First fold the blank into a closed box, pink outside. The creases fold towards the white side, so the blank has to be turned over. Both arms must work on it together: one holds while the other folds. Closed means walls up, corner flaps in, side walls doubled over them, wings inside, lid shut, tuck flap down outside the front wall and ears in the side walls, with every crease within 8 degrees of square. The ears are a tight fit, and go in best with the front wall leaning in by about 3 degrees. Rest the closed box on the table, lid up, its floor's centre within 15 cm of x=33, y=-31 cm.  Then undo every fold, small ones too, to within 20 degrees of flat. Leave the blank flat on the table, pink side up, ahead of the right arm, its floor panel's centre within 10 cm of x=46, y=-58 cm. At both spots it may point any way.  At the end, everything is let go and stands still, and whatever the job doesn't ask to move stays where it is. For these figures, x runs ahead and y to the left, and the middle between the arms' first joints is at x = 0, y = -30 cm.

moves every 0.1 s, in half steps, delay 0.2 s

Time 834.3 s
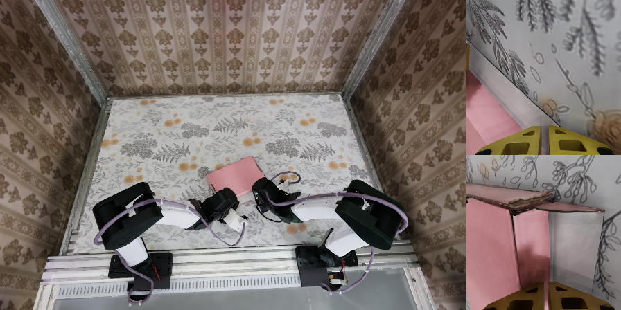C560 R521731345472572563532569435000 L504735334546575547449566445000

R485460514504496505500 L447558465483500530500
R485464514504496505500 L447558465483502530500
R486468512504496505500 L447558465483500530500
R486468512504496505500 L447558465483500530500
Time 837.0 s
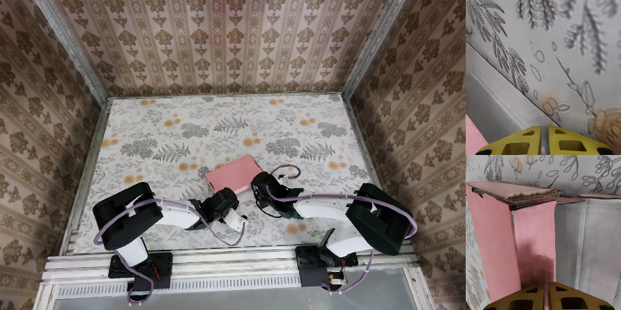C560 R518724348468570563532571437000 L504735334546575548449566445000

R494472511509496502500 L448560463481502528500
R497476510509498502500 L448558463481502528500
R500478510509498502500 L448558463481502528500
R501484508507500500500 L449558461481502528500
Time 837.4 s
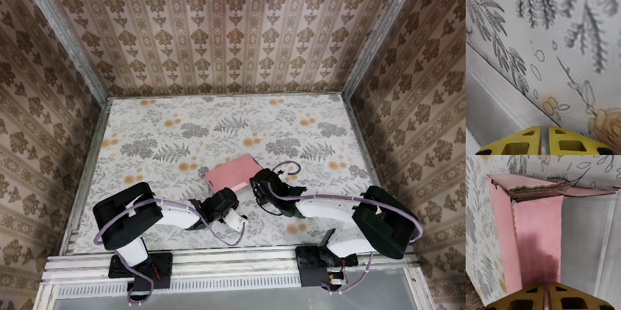C560 R517720349464567565531574441000 L504735334546575548449566445000

R504492505 L449560461481502528500
R508500503 L449558461481502528500
R509502502 L448560463481502528500
R509502502 L448558463481502528500
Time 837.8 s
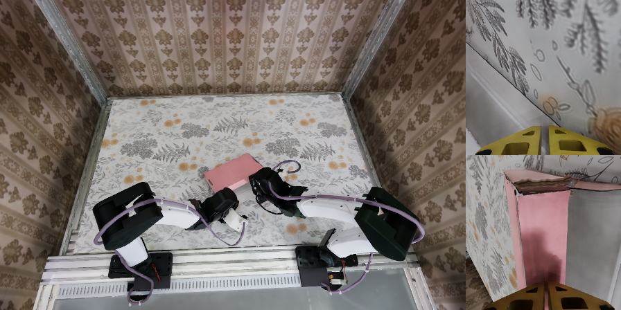C560 R516718350462564567530577443000 L504735334546575548449566445000

R510502500 L449560461481502528500
R510502500 L449560461481502528500
R510504500 L448558463481502528500
R510504500 L448560463481502528500
R510506500 L449560461481502528500
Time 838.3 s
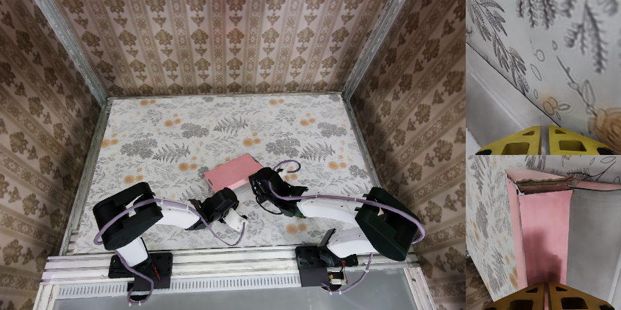C560 R516717350462564567530577444000 L504735334546575548449566445000

R510506500 L449560461481502528500
R508506499 L449560461481502528500
R507506498 L448558463481502528500
R507508498 L449558461481502528500
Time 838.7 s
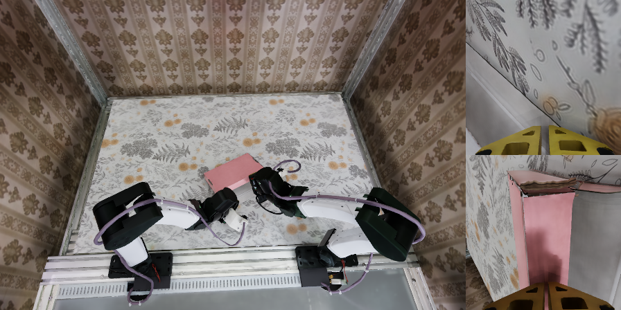C560 R516717350463564568530577444000 L504735334546575548449566445000

R505508496 L448560463481502528500
R505508496 L448560463481502528500
R505508496 L449558461481502528500
R502506497 L449560461481502528500
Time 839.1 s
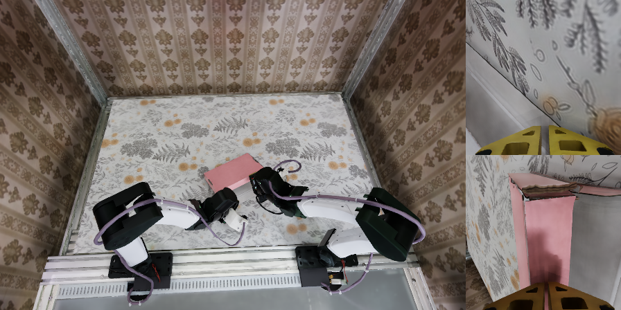C560 R516717350463564568531577444000 L504735334546575548449566445000

R502506497 L449558461481502528500
R501504498 L448558463481502528500
L448560463481502528500
L449558461481502528500
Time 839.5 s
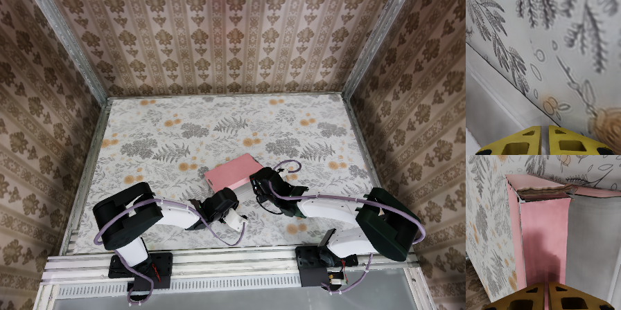C560 R517718350464564568531577444000 L504735334546575548449566445000

R507504488503500502500 L449560461481502528500
R514504475506500505500 L449560461481502528500
R516522469512500507500 L448558463481502528500
R511534473520500513500 L448560463481502528500
R492536494521498516500 L449558461481502528500
R480530517521500518500 L449558461481502528500
R471504525518500519500 L448558463481502528500
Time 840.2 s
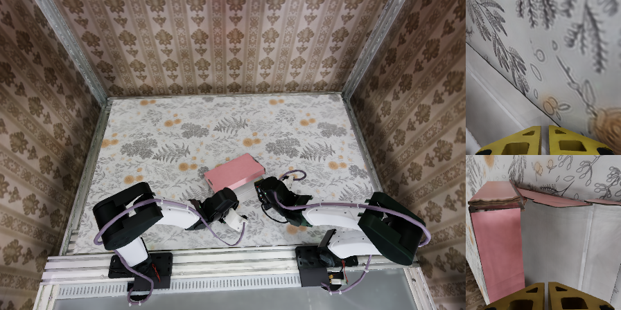C560 R522724345464562570532578446000 L504735334546575548449566445000

R473484519517498518500 L448560463481502528500
R474474521515498514500 L449558461481502528500
R476482525508498509500 L449560461481502528500
R477492530506498505500 L448560463481502528500
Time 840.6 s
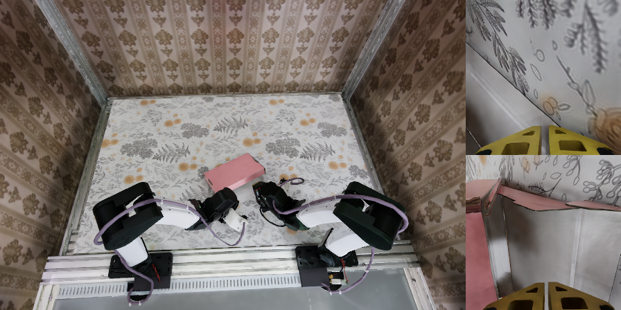C560 R519727347461556573527583451000 L504735334546575548449566445000

R472490537505498504500 L449560461481502528500
R467474537505496506500 L449560461481502528500
R463458535504496508500 L448560463481502528500
R465456533501494506500 L449558461481502528500
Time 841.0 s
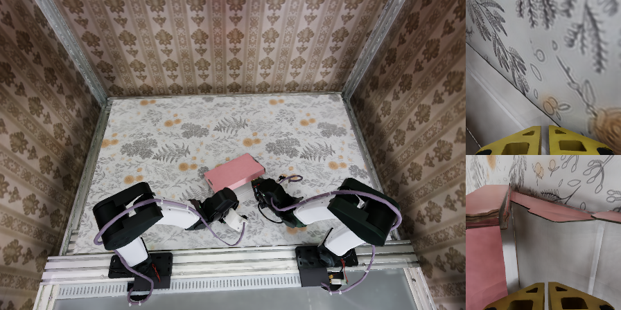C560 R518726352463555575527584452000 L504735334546575548449566445000

R467458530500494503500 L449558461482502527500
R471458528499492502500 L449558461481502528500
R472460527499492502500 L448558463481502528500
R469460531499492502500 L449558461481502528500
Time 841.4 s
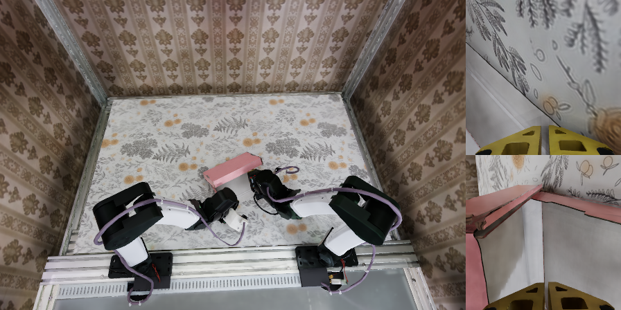C560 R514720358462553576525585453000 L504735334546575548449566445000

R465462536499492502500 L449558461481502528500
R463466539498492503500 L449558461481502528500
R461472541496492502500 L448558463481502528500
R460490540494492498500 L448558463481502528500
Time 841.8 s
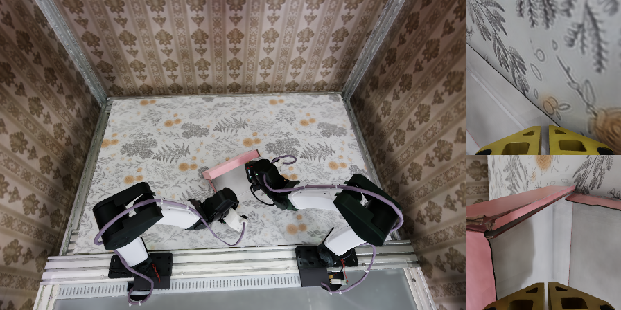C560 R512713363462552576524585454000 L504735334546575548449566445000

R457504540492492497500 L449558461481502528500
R457512540492492497500 L449558461481502528500
R460512540492492497500 L449558461481502528500
R467512527494492498500 L449558461481502528500
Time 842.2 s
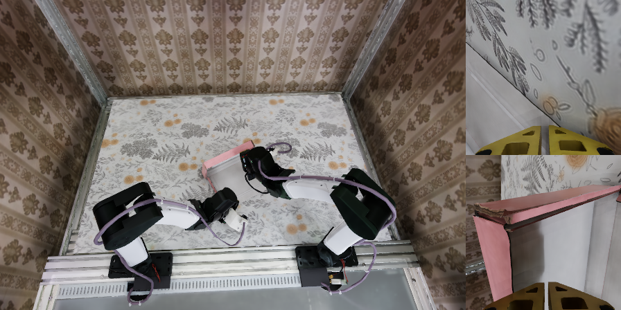C560 R506709372462552576524585454000 L504735334546575548449566445000

R470514523493492500500 L449558461481502528500
R473518519491492498500 L449558461481502528500
R472520521491492498500 L449558461481502528500
R476518515493492500500 L449558461481502528500
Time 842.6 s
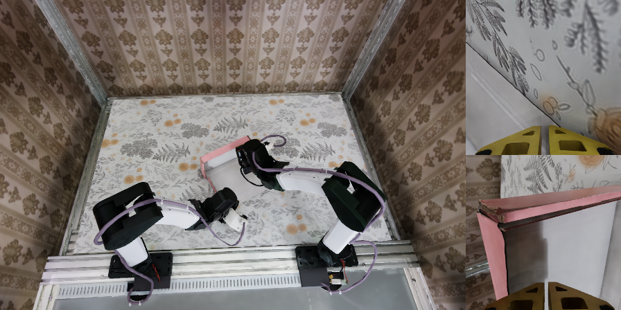C560 R504709376462554576525584453000 L504735334546575548449566445000

R477518510493494500500 L448558463481502528500
R477518510494494498500 L451558463481502528500
R476518515494494498500 L449558461481502528500
R478520516494494501500 L449558461481502528500
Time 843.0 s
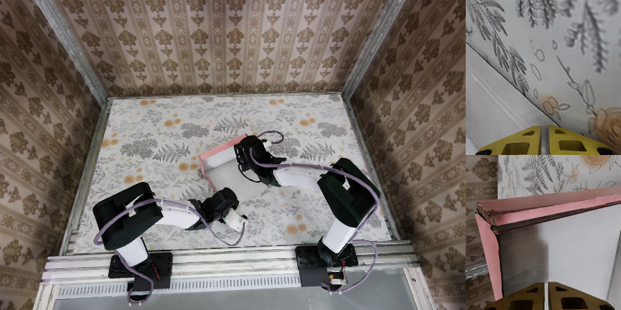C560 R502710379463556574526583451000 L504735334546575548449566445000

R479518514494494501500 L449558461481502528500
R480518510494494501500 L449558461481502528500
R481514506494494501500 L449558461481502528500
R483514502496492502500 L449558461481502528500
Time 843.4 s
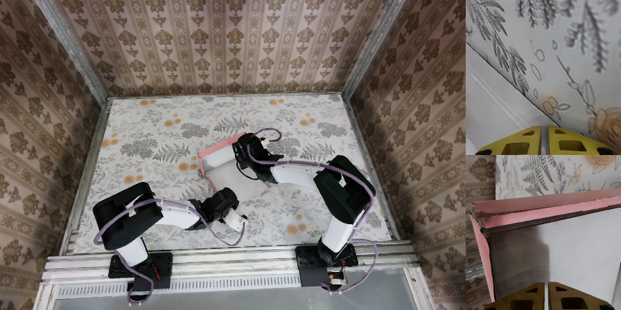C560 R501710381463557574527582450000 L504735334546575548449566445000

R483514502496492502500 L448558463481502528500
R483514502497494500500 L451558463481502528500
R483514502497494500500 L449558461481502528500
R486510502497494500500 L449558461481502528500
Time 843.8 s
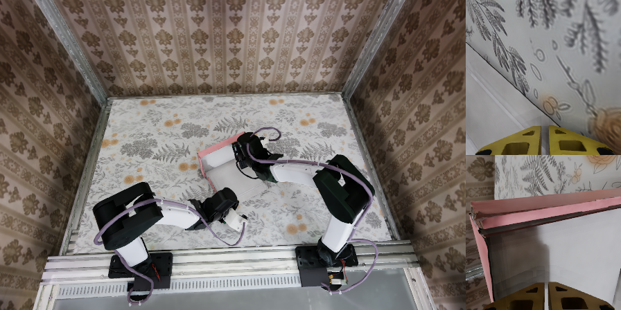C560 R501711381463557573527582449000 L504735334546575548449566445000

R490504500 L448558463481502528500
R493498500 L449558461481502528500
R497498500 L449558461481502528500
L448558463481502528500
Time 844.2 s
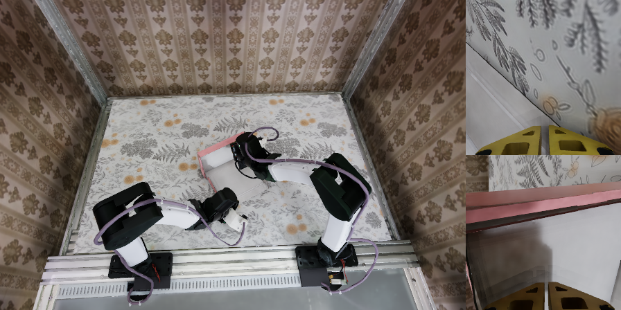C560 R499712381461558571528581449000 L504735334546575548449566445000

L448558463481502528500
L449558461481502528500
R490506520494502498500 L449558461481502528500
R479512537488502493500 L449558461481502528500
R475526549477500488500 L449558461481502528500
R479540544468500483500 L449558461481502528500
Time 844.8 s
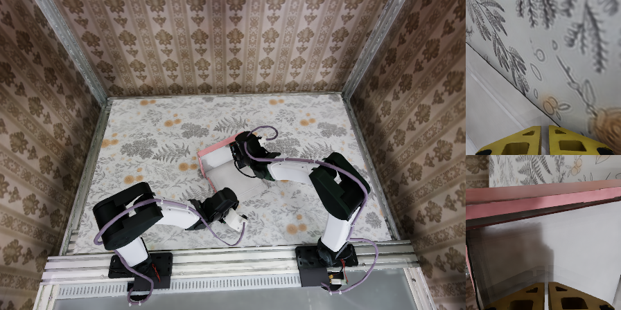C560 R498712383461559571529581448000 L504735334546575548449566445000

R488558529463500479500 L448558463481502528500
R498572513460500477500 L449558461481502528500
R506564495466500482500 L449558461481502528500
R514562485469500484500 L449558461481502528500
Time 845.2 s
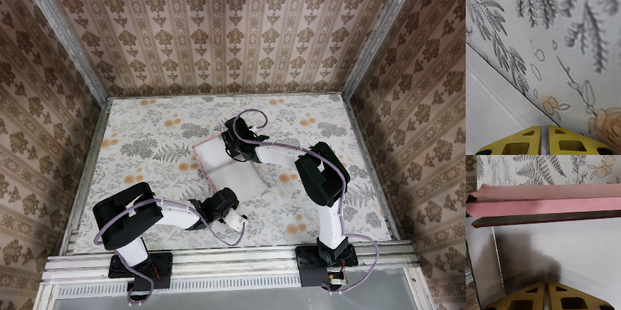C560 R491716394465570563534572439000 L504735334546575548449566445000

R516560479472502484500 L449558461481502528500
R515558484472502484500 L449558461481502528500
R514556485474502485500 L449558461481502528500
R516548482477502488500 L448558463481502528500
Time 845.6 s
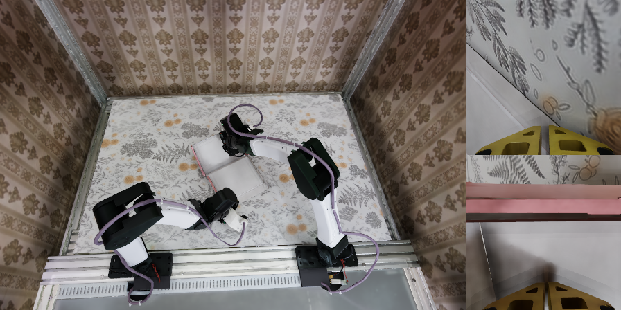C560 R491722395469577555538563433000 L504735334546575548449566445000

R517544480478504489500 L449558461481502528500
R518542479482504491500 L449558461481502528500
R517538480484504491500 L449558461481502528500
R517540480483504492500 L448558463481502528500
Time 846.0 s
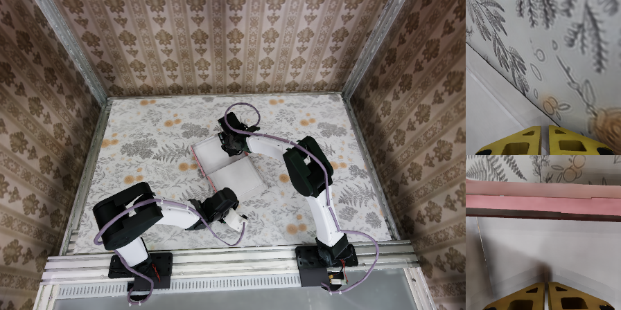C560 R491726395472582550541558429000 L504735334546575548449566445000

R516540482483504492500 L448558463481502528500
R515540484483504492500 L448558463481502528500
R515532484486504492500 L449558461481502528500
R515526484488504493500 L449558461481502528500
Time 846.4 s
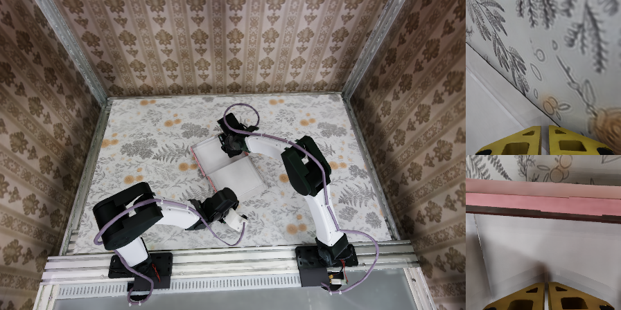C560 R491729394473584547542555427000 L504735334546575548449566445000

R515522484489504494500 L448558463481502528500
R514520485491504496500 L449558461481502528500
R514520485491504496500 L449558461481502528500
R514520485491506496500 L449558461481502528500
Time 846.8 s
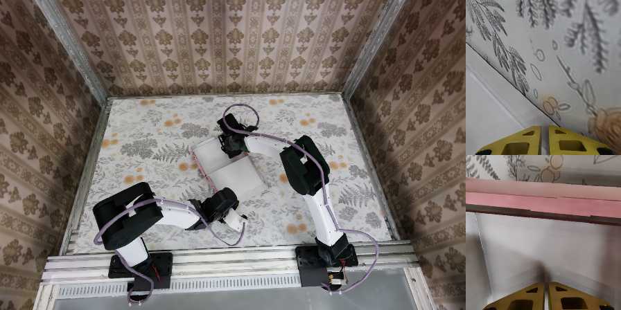C560 R492730394474585546542553427000 L504735334546575548449566445000

R512518487491504496500 L449558461481502528500
R510516490492504497500 L448558463481502528500
R508512493495504496500 L448558463481502528500
R505508496 L449558461481502528500
L449558461481502528500
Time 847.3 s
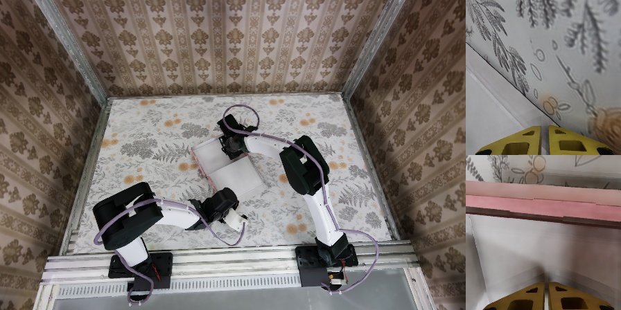C560 R493732392476587543542550424000 L504735334546575548449566445000

L449558461481502528500
L449558464481502528500
L449558461481504528500
R500504500 L451558463481502528500
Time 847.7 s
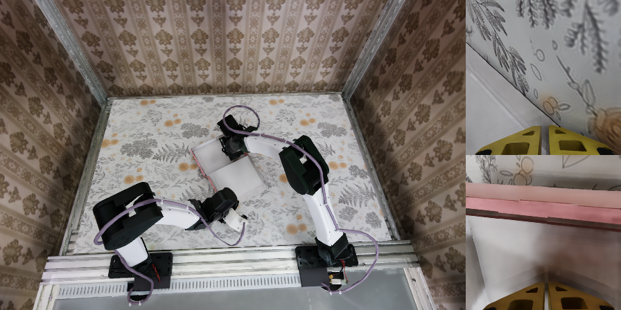C560 R493732392476587543542549423000 L504735334546575548449566445000

R500508500 L449558461481502528500
R500514497 L449558461481502528500
R498518496 L448558463481502528500
R500518497 L449558461481504528500
R500516497 L449558461481504528500
R502520494 L449558461481502528500
R504526491 L449558461481502528500
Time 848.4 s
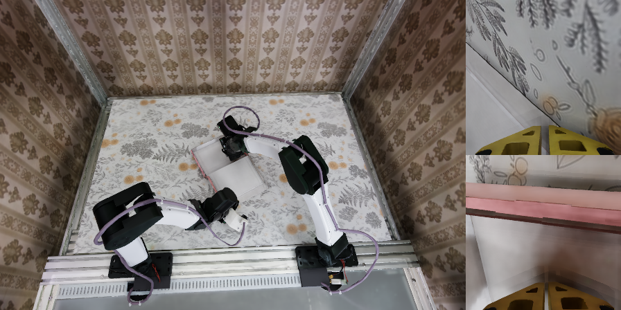C560 R493733391477588542542548423000 L504735334546575548449566445000

R506530489 L449558461481502528500
R507528488 L448558463481502528500
R510534483 L449558461481504528500
R513538480 L449558461481504528500
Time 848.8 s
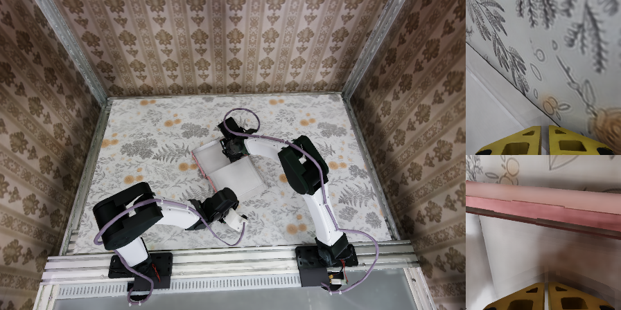C560 R493734391476587544541550424000 L504735334546575548449566445000

R514544478 L449558461481502528500
R517548475496500495500 L449558461481502528500
R519550474495500494500 L449558461481504528500
R518550473493498492500 L449558461481504528500
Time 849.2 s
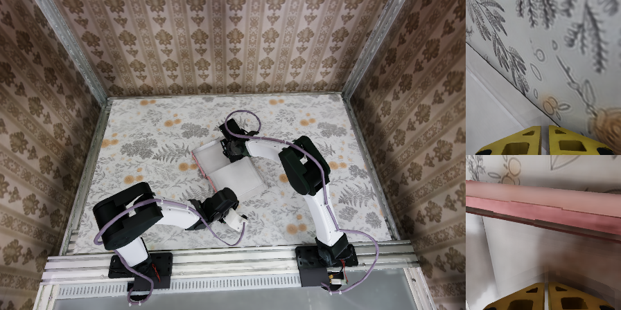C560 R493734392474585546540553425000 L504735334546575548449566445000

R518550473492498491500 L449558461481502528500
R519550472492498491500 L449558461481504528500
R519550472490498490500 L449558461481504528500
R519550472490498490500 L449558461481504528500
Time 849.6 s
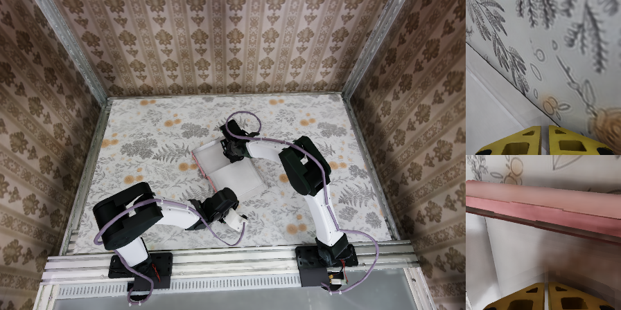C560 R493734392473584548539555426000 L504735334546575548449566445000

R519550472490498490500 L449558461481502528500
R520550470490498490500 L449558461481502528500
R519550472490498490500 L449558461481504528500
R520550470490498490500 L448558463481504528500
R520550470490498490500 L449558461481504528500
R521550468490498490500 L459546469485502524500
R524550465488498489500 L467536475488502519500
R523550462488498489500 L474524481492502514500
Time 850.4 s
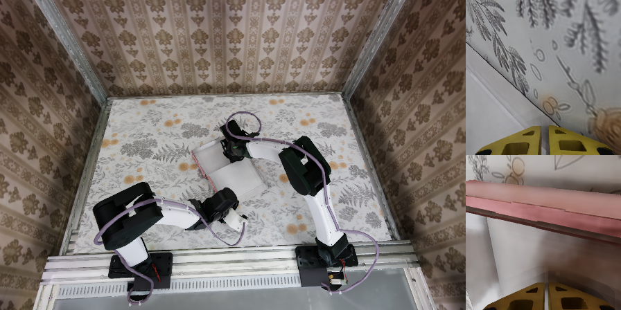C560 R493734392473583548539555426000 L504735334546575548449566445000

R526550459488500489500 L482514487494502511500
R527550458488498489500 L490504493498500506500
R528550456488498489500 L498492499500500503500
R529548459487500488500 L492472497
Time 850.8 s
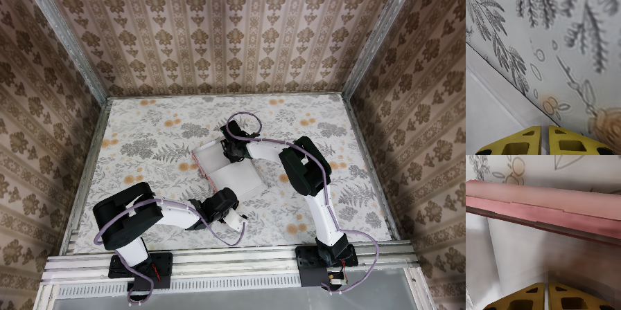C560 R493734392472583549538556427000 L504735334546575548449566445000

R527548458485500486500 L488452493
R527548458485500486500 L484430491
R529548459485498486500 L489412494
R529548459485500486500 L490414503496488492500
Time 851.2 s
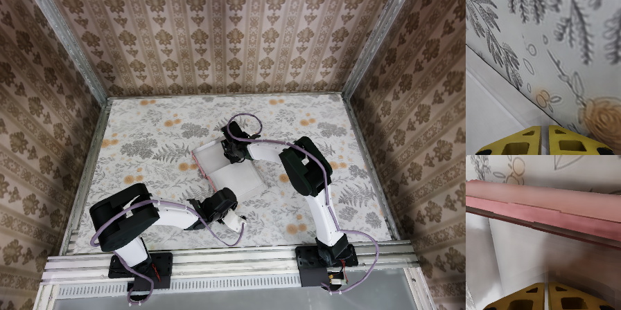C560 R493734392471582550538558428000 L501734333543578546446563444000

R529548459485500486500 L491424508487474488500
R527548458485498486500 L482438511481464486500
R529548459485498486500 L479442512476456485500
R529548459485498486500 L475442513478452483500
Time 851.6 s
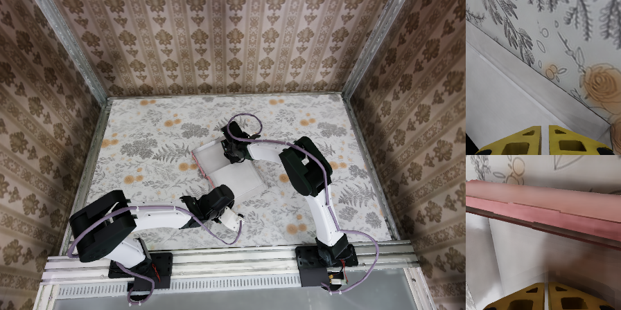C560 R493734392471582550538558428000 L498727331540580544451560436000

R527548458484498485500 L476438515477450480500
R527548458484498485500 L475438516480450480500
R527548458484498485500 L475438516480450480500
R527548458484498485500 L475438516480450480500
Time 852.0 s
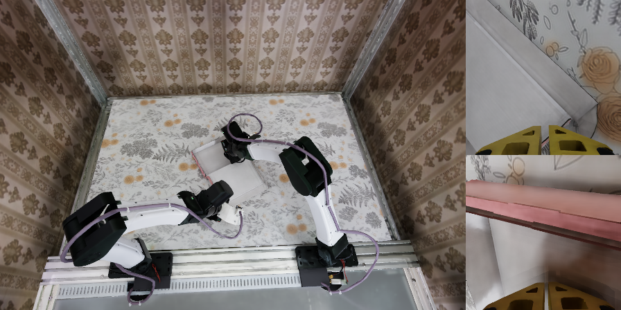C560 R493734392471581550538558428000 L493725332533585542469552420000

R527548458484498485500 L477438518480448480500
R527548458484498485500 L476440519480448480500
R527548458485498486500 L476442519480448480500
R527548458484498485500 L474446521482448481500
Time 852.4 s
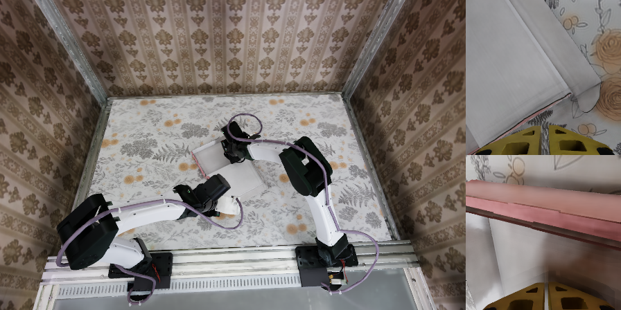C560 R493734392471581550538558428000 L488722333527588540490544411000

R527548458484498485500 L474448521482450481500
R527548458484498485500 L476450525484450481500
R527548458484498485500 L476452525484450481500
R527548458484498485500 L478456526483450482500
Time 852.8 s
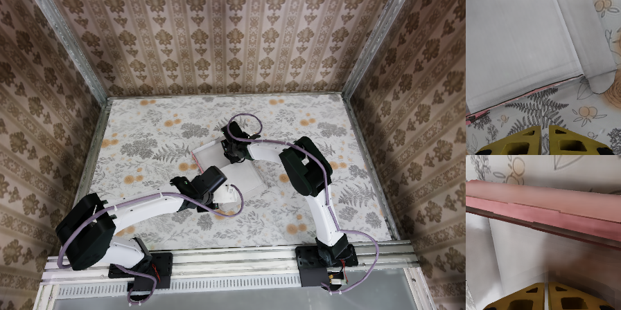C560 R493734392471581550538558428000 L482720336520591536518533407000

R527548458484498485500 L479460527483450482500
R527548458484498485500 L480466530484448485500
R527548458484498485500 L478474529482448487500
R527548458484498485500 L479476527481448488500
